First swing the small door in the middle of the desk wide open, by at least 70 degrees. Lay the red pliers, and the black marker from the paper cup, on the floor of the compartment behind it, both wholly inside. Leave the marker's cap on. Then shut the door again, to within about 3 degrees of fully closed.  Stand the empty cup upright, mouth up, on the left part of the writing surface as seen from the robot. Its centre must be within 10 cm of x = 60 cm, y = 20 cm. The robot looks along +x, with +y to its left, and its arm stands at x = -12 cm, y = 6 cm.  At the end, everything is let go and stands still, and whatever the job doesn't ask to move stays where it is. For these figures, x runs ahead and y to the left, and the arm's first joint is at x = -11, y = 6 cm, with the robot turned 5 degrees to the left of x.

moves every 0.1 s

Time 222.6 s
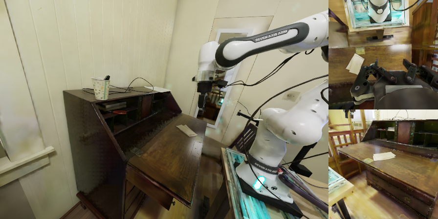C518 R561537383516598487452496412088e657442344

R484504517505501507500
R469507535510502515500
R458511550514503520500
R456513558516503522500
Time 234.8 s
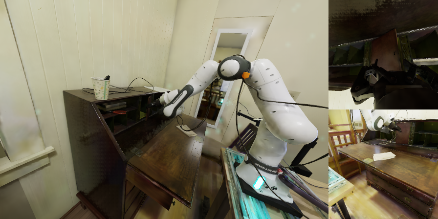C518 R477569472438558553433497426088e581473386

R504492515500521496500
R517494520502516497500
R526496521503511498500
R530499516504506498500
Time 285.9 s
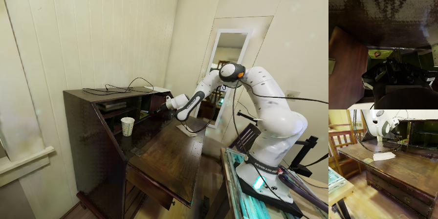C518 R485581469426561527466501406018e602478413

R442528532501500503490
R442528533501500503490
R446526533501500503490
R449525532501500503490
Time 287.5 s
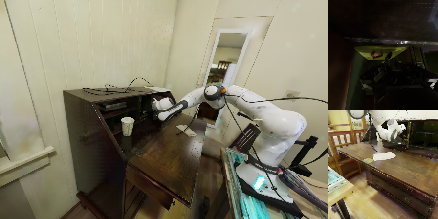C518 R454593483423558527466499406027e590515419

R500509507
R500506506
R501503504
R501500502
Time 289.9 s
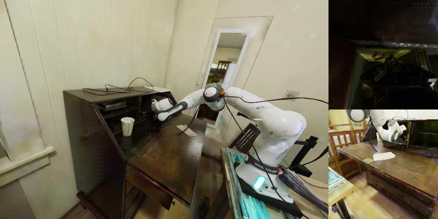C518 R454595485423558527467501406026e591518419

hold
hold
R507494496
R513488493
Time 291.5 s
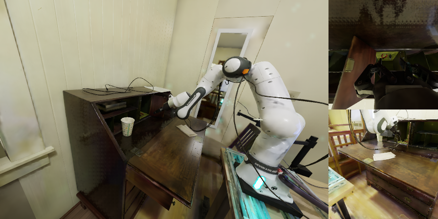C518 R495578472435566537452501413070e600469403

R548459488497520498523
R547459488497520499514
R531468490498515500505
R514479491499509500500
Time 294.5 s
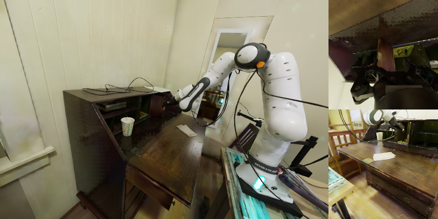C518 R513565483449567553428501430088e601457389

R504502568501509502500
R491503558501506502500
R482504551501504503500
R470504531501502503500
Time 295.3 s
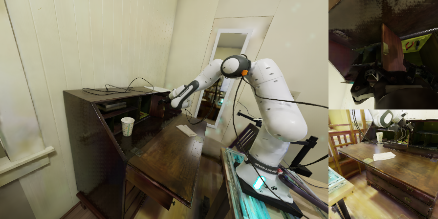C518 R502566501449563558425500434088e593469398

R492499480502499502500
R500498478502499501500
R502498473501498501500
R500498464500496500500
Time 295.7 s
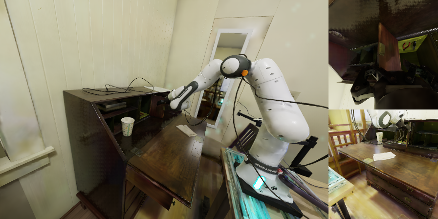C518 R501566498448562559425501433088e592469396

R498496456500495500500
R495495449499493500500
R492494445499492500500
R490494443499490499500
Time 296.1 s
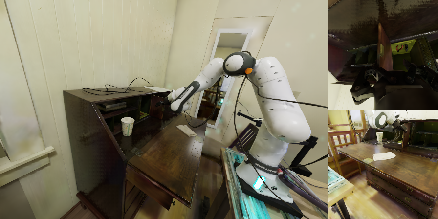C518 R498567488445562556428500430088e592467393

R488493443500490499500
R483493445500489499500
R480493448501489500500
R473493453502488501500
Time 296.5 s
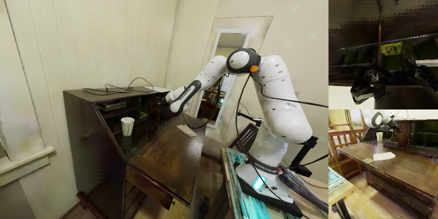C518 R490567472440563549436500423088e591464389

R468494458502488502500
R463495467503489503500
R457496475503489504500
R452497488504489505500
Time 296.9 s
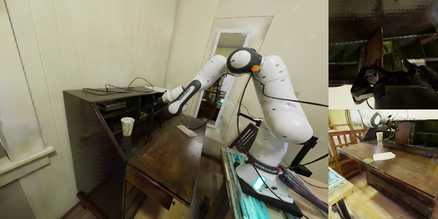C518 R479565462434561543445500416088e590466389

R449499499505489506500
R454500507504491506500
R460501512504493507500
R468501514503495506500
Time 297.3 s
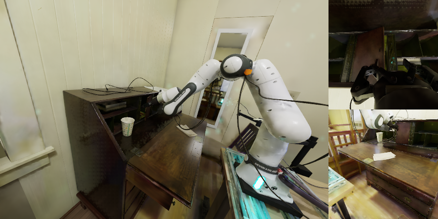C518 R467565462428557539452500412088e586472393

R474500512502496505500
R479499510502497504500
R483499507501498503500
R486499506
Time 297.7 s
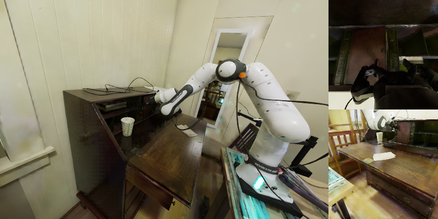C518 R461566465426554539454500411088e584477396

R488499504
R490500503
R491500503
R492501502
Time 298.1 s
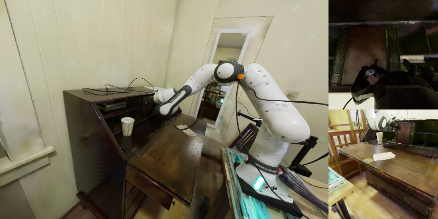C518 R459565466425553539454500411088e583479397

R492501502
R494502501
R496502500
R496502500
R496502500
R496502500
R496502500
R496502500
R496502500
R513498496499499498500
R529494491499501497500
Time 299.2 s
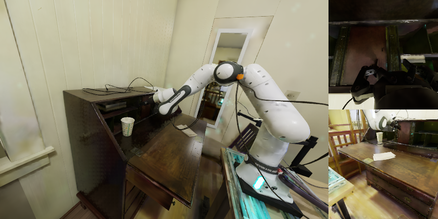C518 R458565466425553539454500411088e583480397

R546489487498502496500
R559484481498503495500
R568480478497504494500
R573479476497505494500
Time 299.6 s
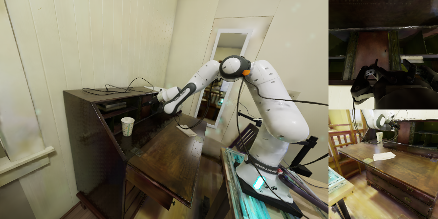C518 R469563465428556540452501412088e588471394

R559483479497504496500
R543488482497503497500
R529493486498502499500
R519497490
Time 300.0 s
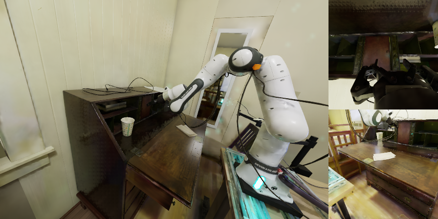C518 R478560462430559541450502413088e593463390

R515498492
R513497494
R511496495
R508496497
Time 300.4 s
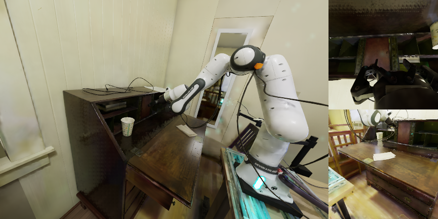C518 R481560460430559541450501414088e595462389

R504496498
R501498499
hold
R498501501
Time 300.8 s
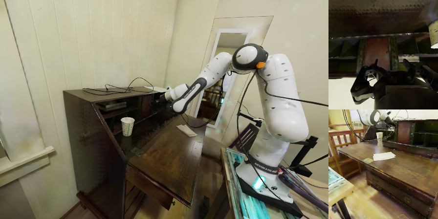C518 R482559460431559541449500414088e596461388

R498502501
R498502501
R498502501
R498502501
R498502501
R498502501
R498502501
R498502501
R498501501
R498501501
R497500501
R497499502
R497499502
R497499501
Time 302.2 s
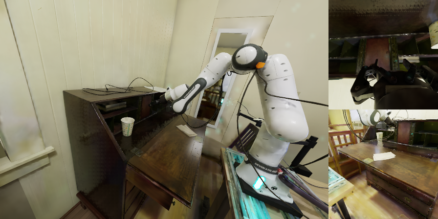C518 R482559460431559541449500414088e595461389

R498499501
hold
hold
hold
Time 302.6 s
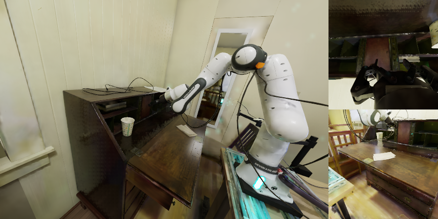C518 R482559460431559541449500414088e595461389

hold
hold
hold
hold
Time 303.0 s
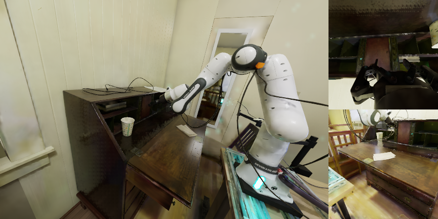C518 R482559460431559541449500414088e595461389

hold
hold
hold
hold
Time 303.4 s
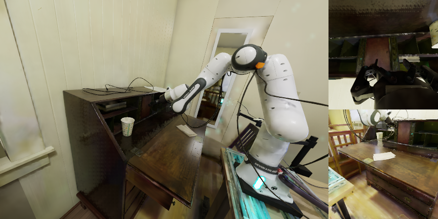C518 R482559460431559541449500414088e595461389

hold
hold
hold
hold
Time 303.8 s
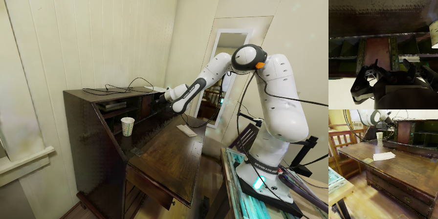C518 R482559460430559541449500414088e595461389

done
